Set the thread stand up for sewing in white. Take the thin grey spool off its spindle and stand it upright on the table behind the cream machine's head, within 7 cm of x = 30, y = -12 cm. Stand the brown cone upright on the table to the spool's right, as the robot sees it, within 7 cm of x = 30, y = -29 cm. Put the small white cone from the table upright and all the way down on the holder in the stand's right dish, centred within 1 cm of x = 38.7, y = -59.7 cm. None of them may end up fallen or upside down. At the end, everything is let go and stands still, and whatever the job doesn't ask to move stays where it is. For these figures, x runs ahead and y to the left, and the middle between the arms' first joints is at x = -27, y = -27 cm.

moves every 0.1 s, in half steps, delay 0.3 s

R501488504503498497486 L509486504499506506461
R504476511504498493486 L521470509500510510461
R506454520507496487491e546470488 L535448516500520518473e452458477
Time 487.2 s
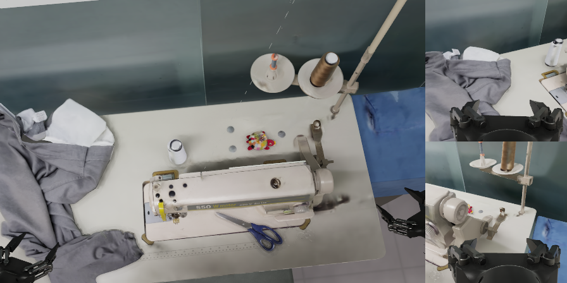C571 R611780312455556570584502554090e597760183 L395782284522560577596498474090e434755162

R506438526510494484500e560458487 L543434520498526524491e430442475
R504438526507490479500 L548430523496530526500
R505434532507488477500 L547430527497530524500
R504430538506488475500e582450517 L544430531497530524500e402434516
R503428542506486475500e592438519 L541430534497532524500e394420523
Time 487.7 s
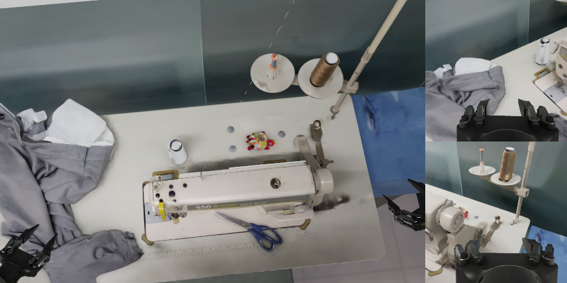C571 R612770316458556571583491556076e605755182 L402771288525564573591511459051e424747160

R497436538502484474500 L540436532497534524500
R496436542500484473500 L539436536497532522500
R492438545500482473500e591424552 L542434541497532520500e405412564
R491440549500482473500e590412556 L543434543497534520500e407398573
R491452547496482474500 L539444542495532519500
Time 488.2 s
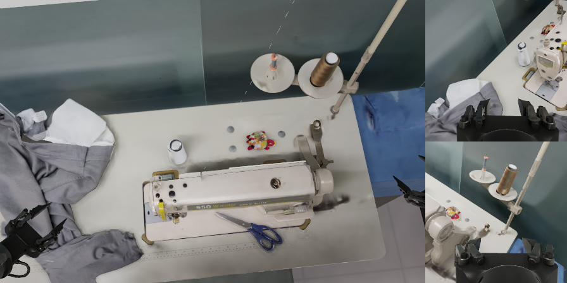C571 R613754326462561569572473564076e624744189 L413754296530572562572526435051e400731168

R487454548495480478500 L539446544494528517500
R485460546494482480500 L539454544495524513500
R485466546494484480500e550414567 L541462542496520509500
R483472545494484482500e542412565 L546472541496516507500
R481478545493484484500 L548476542497512505500
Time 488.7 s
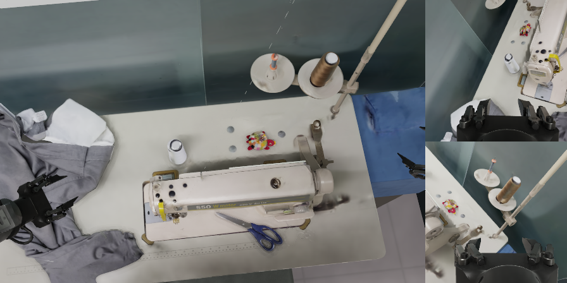C571 R610741337465570562555461574076e643726204 L425738306534579550545533417051e379709189

R477480546493486486500 L550488540495506503500
R473482547494486488500 L552494543496504501500
R471488547494488490500 L554504541497502497500
R471494545494490492500 L552508541497498495500
R469498546497492495500 L553514539497496495500
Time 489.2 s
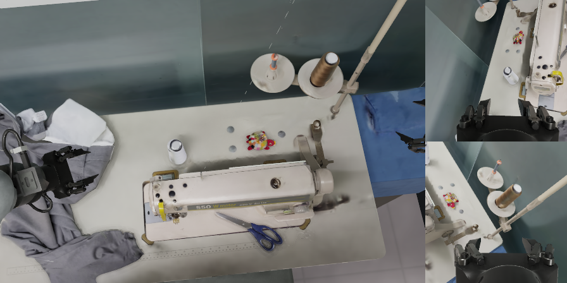C571 R606735348467577554539459582076e651708221 L438732317536582544534532412051e373691208

R467502546499494498500 L553514539497496495500
R468506542 L553514539497496493500
R466508541500500500500 L554514543498496491500
R466514539501504504500 L552516543498496491500
R465518537501504506500 L552516543498496491500
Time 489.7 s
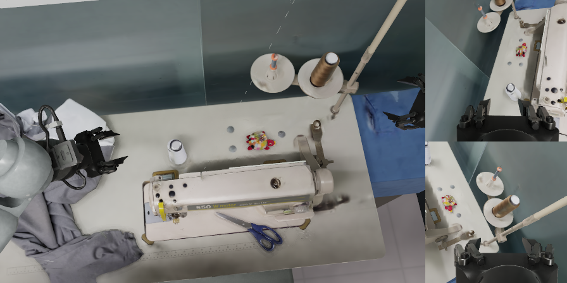C571 R599733359467580550532460586076e653697235 L453733328539581543538529412051e374679223

R467520535500508508500 L552516543500496490500e520464554
R465522535502510509500 L551516545500496490500e523460553
R464526531502512511500 L547518544498496491500
R461528528501512513500 L549516544498496491500
R461528526501516515500 L551518545500496492500
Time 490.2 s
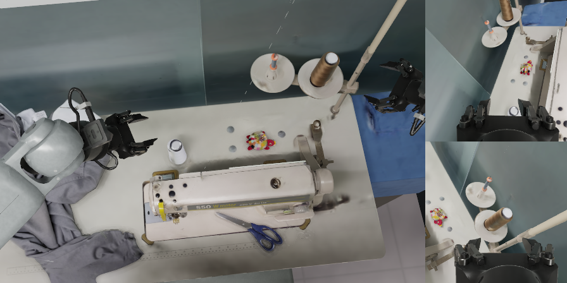C571 R590735370465576554540459582076e652691243 L468737340545577545544525413051e378672238

R464530522501518515500 L553516545500496490500e532474555
R467530517501518515500 L552516543498498489500e536470556
R471528512498520516500 L544518547500498492500
R474524506496522516500 L546518548500496490500
R476520505497522514500 L551520545498496489500
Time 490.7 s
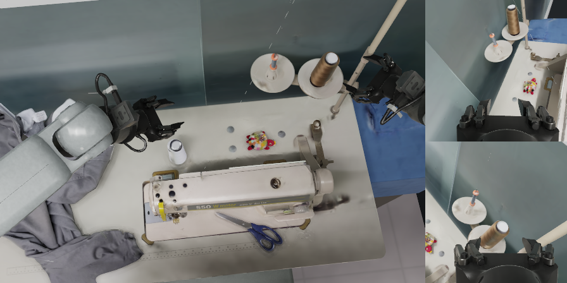C571 R581739379464569563557464573076e651689248 L482740351551573546548520415051e385667253

R479514501497522514500 L553516545498498489500e541492555
R482510500495522513500 L551516547498498489500e543492553
R484508498495522511500 L544520547498496491500
R486506497495522511500 L546520548498498489500
R488508497493522511500 L553518547500498490500
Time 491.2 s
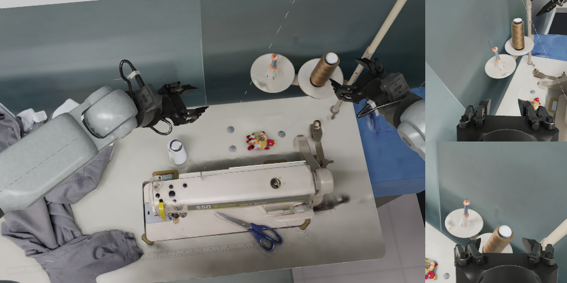C571 R576743382469565569577475559076e650688251 L496744363557568546552514416051e394666266

R490506500493522511500 L551518547498498489500
R489506502495522511500 L553520545498500489500
R491508502494522509500e488474526 L548520548498498489500
R493514503492522508500e485468531 L551520547498498491500
R495508511494524509500 L551520547498498491500
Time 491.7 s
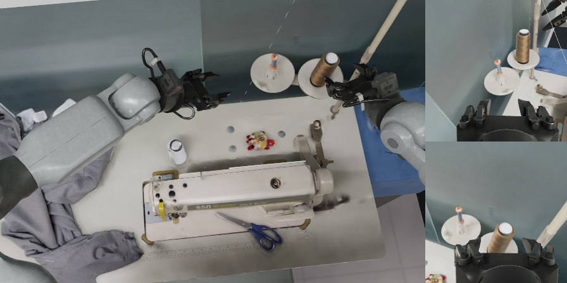C571 R575744382478566572591487540076e648686256 L510748374562563547554508416051e404671279

R498516518494524509500 L551522545500498492500
R495524521492522508500 L549524544500498492500
R494532525492518506500 L552526543498500491500
R495532530495516505500 L551526545498500491500
R497538532498508501500 L547528544
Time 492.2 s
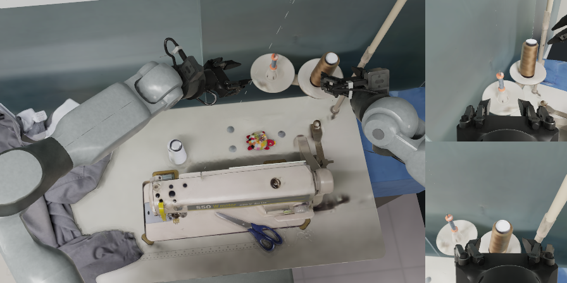C571 R575748385488569571598498519076e645681264 L523754386567558547555503417051e416678289

R494538534e477486536 L546530541501500496500
R499530520e484488523 L529518525
R500522518 L520520521
R499516522 L524518522e528532511
R500524518 L529522517e531536509
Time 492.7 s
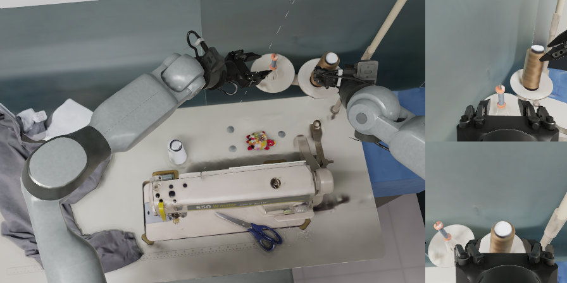C571 R574757392492571570599502510076e639678273 L537760395570555545555499416051e430687297

R499520514 L519516515
R500516510 L513512513
R500512510 L514510509
R500512508 L513510507
R499510506 L511508507
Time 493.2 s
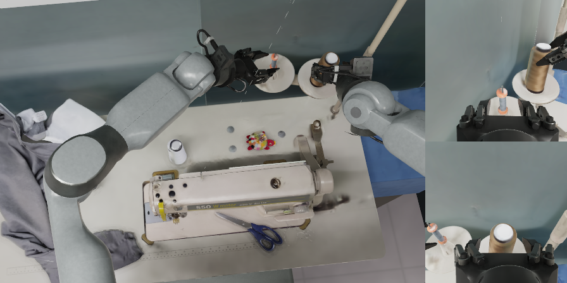C571 R574761396492570570599501510076e637678277 L542765399570555546555499416051e436693299

R499508504 L509506506
R499508504 L507506506
R501508504 L507506506
R501508504 L507506504
R501506504 L508506502
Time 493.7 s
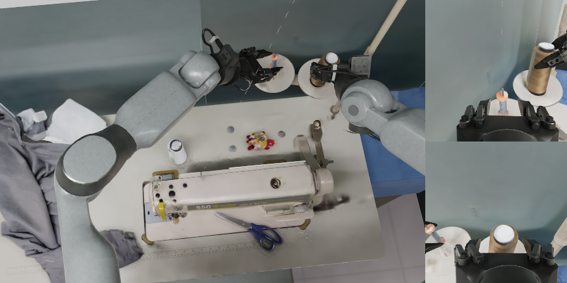C571 R574762398492571570599501510076e636678278 L545767401570555546555499417051e440695300

R500504502 L504504501
hold
hold
hold
hold
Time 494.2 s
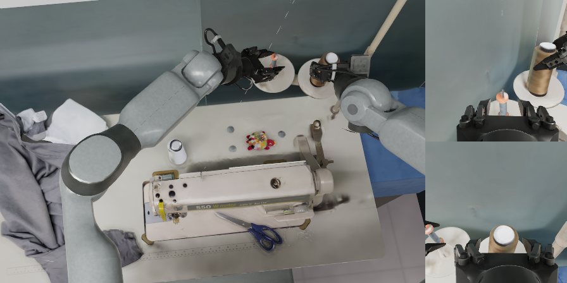C571 R574763399492571570599501510076e635678279 L546768402570554546555499417051e442696300

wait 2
R500500500500500500460 L497500503500500500460
R500500500500500500460 L497500505500500500460
R500500500500500500460 L497500505500500500463
R500500500500500500460 L500500502500500500481
R500500500500500500460 L500502500500500500484
R500500500500500500460 L500502500500500500485
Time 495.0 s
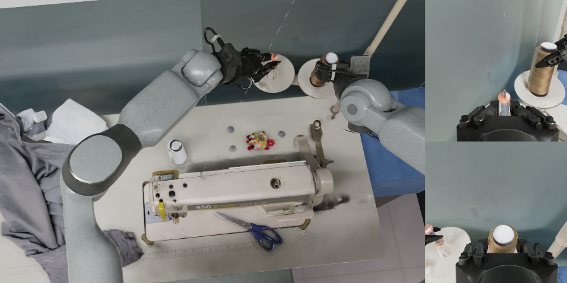C571 R574763399492571570599501510048e635678279 L545768402570554546555499416018e442696300

L498500500500500500485
hold
R500494500 L498486500
R500486500 L498472500
R500472500 L499444504
R500460502 L499430504
R499466504 L501446504
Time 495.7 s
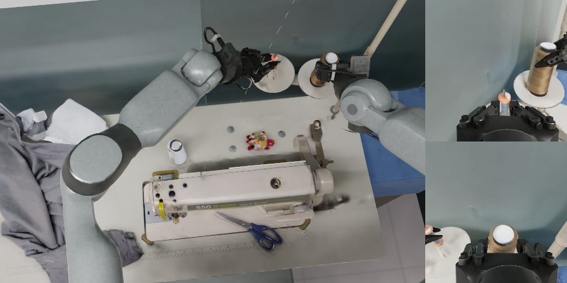C571 R574763399492571570599501510049e635678279 L545767402570555545555499416017e442695300

R499464504 L500448502
R500460502 L502432499e486482497
R499454506 L501424502e486482497
R499462504 L503440503
R500476502 L504468501
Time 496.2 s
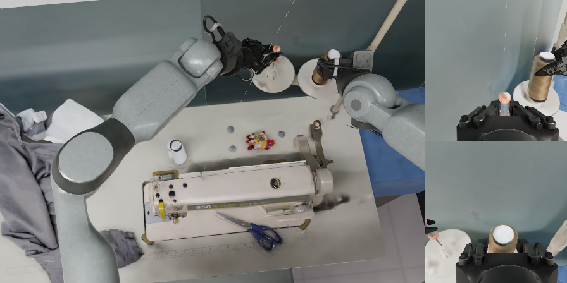C571 R574758398492571570599501510049e636676278 L545755402570555545555499416017e440689300

R500486502 L502484500
R500492500 L500494498
R500492500 L500494500
R500494502 L500494502
L498494501
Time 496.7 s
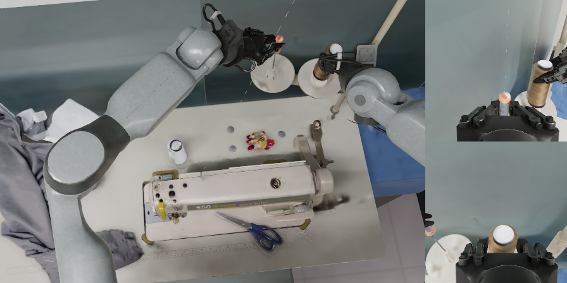C571 R574753399492571570599501510049e636675277 L545746402570555546555500416017e438686300

L498494501
hold
hold
hold
hold
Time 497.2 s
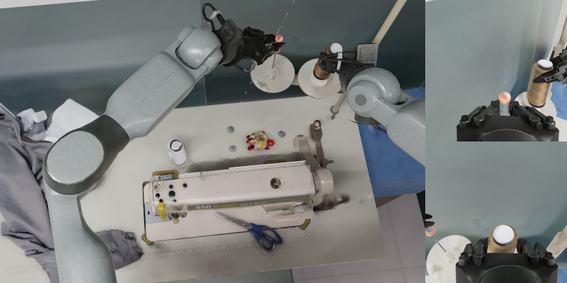C571 R574752399492571570599501510049e636675277 L545745403570554546555499416017e438686299

R490500491498494501490 L485512492501500502490
R479500485498488501490 L471524485504500507490
R469498476500482500490 L454538479508500510490
R459500466498476500490 L453542475508502508490
R454506459496474501490 L450546470506502508490
R456506461496472501490 L448546469506500510490
R456510461496472501490e505484487 L448546467504500509490
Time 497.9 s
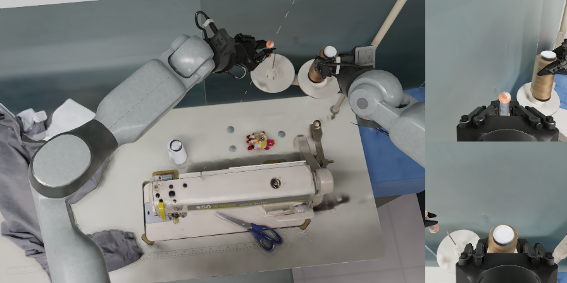C571 R568751395484572568598502521049e637675275 L538749400568555548555505417017e431686297

R458512461498474501490e502478490 L450544468503500507490e452518477
R458514461499474498490 L447540471503500505490e453520475
R455516463499472498490 L450542470501498502490
R453524464496472499490 L448540469501498502490
R454528467496474499490e488480509 L447542465501498504490
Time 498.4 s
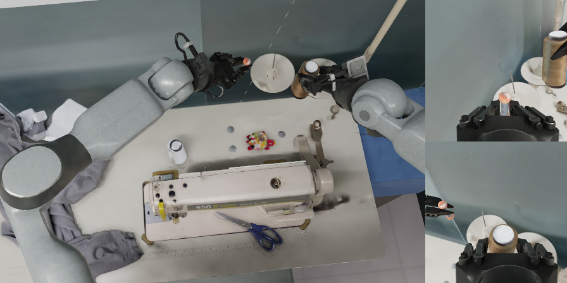C571 R555754385467573559589504545049e639673272 L524759394564557552555514417017e419687292

R454534469498474500490e482474516 L444540466500496502490
R454532475500472498490 L448538465498496501490
R453534481499472498490 L446540467498494501490
R452540485499474498490 L446538467498494500490
R451544489500476500490 L444540466498494500490
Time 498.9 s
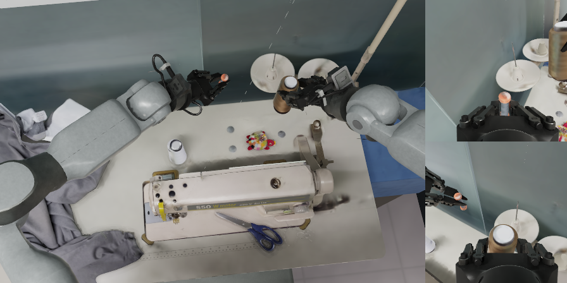C571 R542759376453574548575504566049e636670274 L509768387561558554557516419017e407690284

R451546489500476500490e462488540 L444540468498492500490
R455548492500476500490e459490544 L446540469497490497490
R454548493500476498490 L445542471497488497490
R453550497500478498490 L445542473497486497490
R453552497500478500490 L447542473495486495490
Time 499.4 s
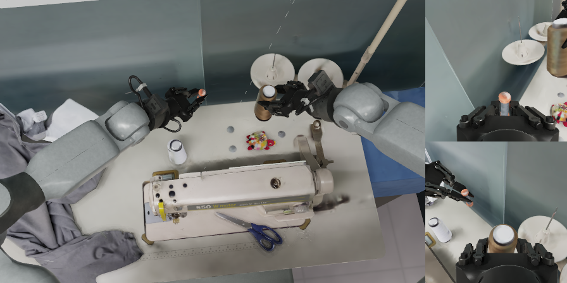C571 R529767373443573537557504582049e630668282 L494776380557558558563514424017e398693276

R453550499500480500490 L446544475496484493490
R454550502500482500490 L443546479496484493490
R451550501500482502490 L446548477495484495490e485504478
R454552502500484500490 L443548479497482495490e488500483
R457554500500486500490 L448550478497484495490
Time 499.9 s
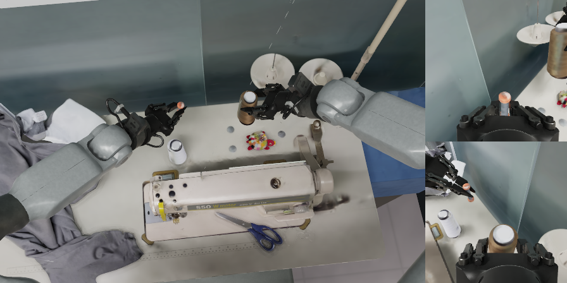C571 R517777373436573526540502591049e620671293 L480785375552557564573509433017e390697267

R455552500501486502490e462540532 L447554480497484493490
R459556499500488500490 L453560483497486493490
R462558497500490500490 L453564483495486495490e503508503
R464560498500492502490 L462568487497488497490e512506517
R470562497498494501490 L471568491498490500490
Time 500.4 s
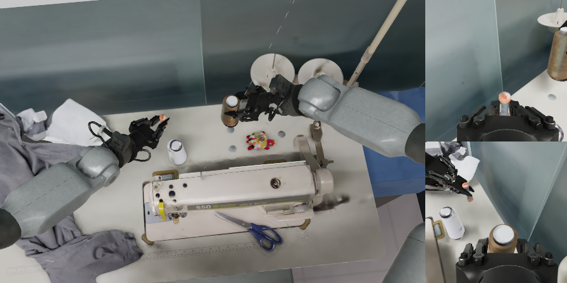C571 R507789374433571519528501596049e609678302 L466797371545555570583503444017e387700262

R482544496 L483546494498494500490
R491536494 L491542494
R495536497 L498540500e523502532
R499540496 L499544496500498500490e528500537
R499532494 L495534497
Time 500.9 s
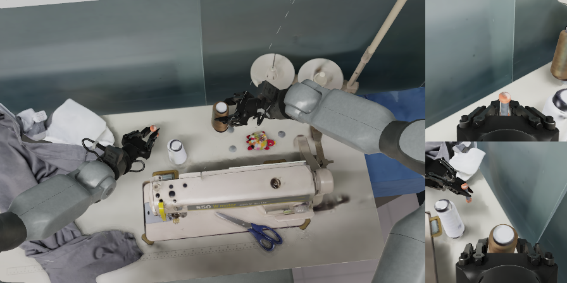C571 R500800374431571515523502597049e602686307 L459810369541555573587500452017e389703264

R499526496 L494528499
R499522496 L499526498
R501520496 L501522496e521494525
R501518496 L499518498e522488530
R501516494 L498514500
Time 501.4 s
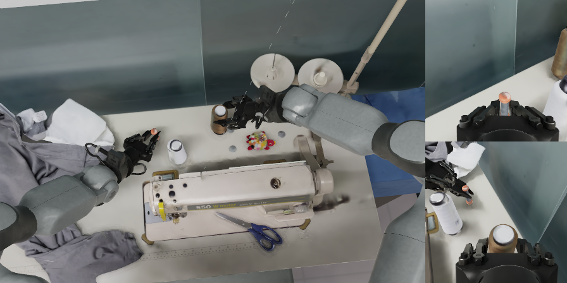C571 R500807374431571515523502597049e599690308 L458818369540555574588500452017e393705270

R499514494 L496512499
R499514496 L500512498
R501514496e502516499 L501516496e520496521
R501512496e505514497 L500512498e521490523
R501508496 L500508498
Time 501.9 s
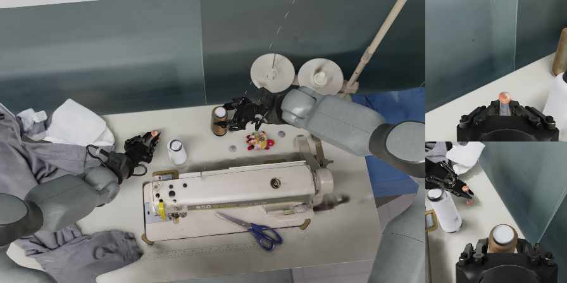C571 R500809374431571515523502597049e599692308 L458821369540555574588500453017e397704273

R503508495 L497508495
R503508495 L497508495
R503508495 L497508495
R503508495 L497506495
R503508495 L497506495
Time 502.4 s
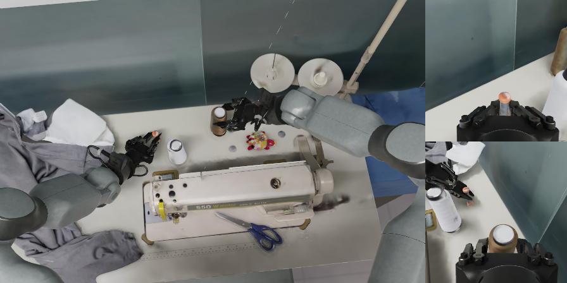C571 R499810374431570515523501597049e599693308 L459822369540554574588499452017e399703276

R503508495 L497506495
R503506497 L497506495
R503506497500500498527 L497506495498500500531
R503506497500500498527 L497506495498500500531
R501506494498498500523 L499504498500500500524
R498500500500500500507 L501496504500500498507
R499498504 L501496504
R497498497 L501496502
hold
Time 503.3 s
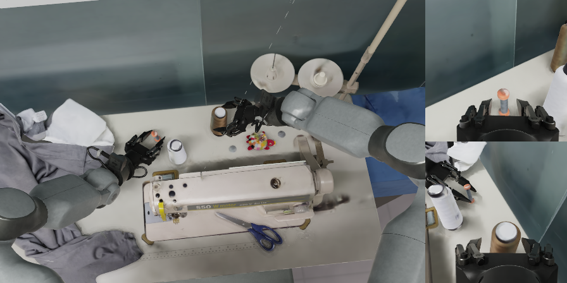C571 R500811374431571515523502597074e599693308 L458823368540555573588499452046e399703276

hold
R513480499 L497484493
R524462493 L491470484
R543436490500498500500 L484446474
R553422484501498502500 L482430463
R542426471503494505500 L481422459
